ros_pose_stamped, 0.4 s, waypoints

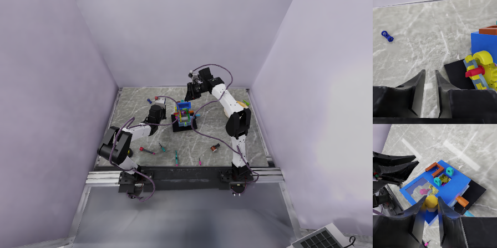R 440 -7 222, 27 73 -63, 57 -65 -51, 20. L 417 155 130, 93 -16 -34, -17 -99 -1, 19. Camera -196 22 937, 53 -3 -85, -2 -100 2
right_pose: {position: {x: 0.4396, y: -0.0074, z: 0.2225}, orientation: {x: -0.873, y: -0.225, z: -0.245, w: 0.356}}
right_gripper: {position: 0.0199}
left_pose: {position: {x: 0.4170, y: 0.1552, z: 0.1301}, orientation: {x: 0.816, y: -0.071, z: 0.571, w: 0.046}}
left_gripper: {position: 0.0189}

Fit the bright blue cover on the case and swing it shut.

right_pose: {position: {x: 0.4454, y: -0.0079, z: 0.2158}, orientation: {x: -0.873, y: -0.225, z: -0.245, w: 0.356}}
right_gripper: {position: 0.0000}
left_pose: {position: {x: 0.4169, y: 0.1552, z: 0.1300}, orientation: {x: 0.816, y: -0.071, z: 0.572, w: 0.047}}
left_gripper: {position: 0.0195}
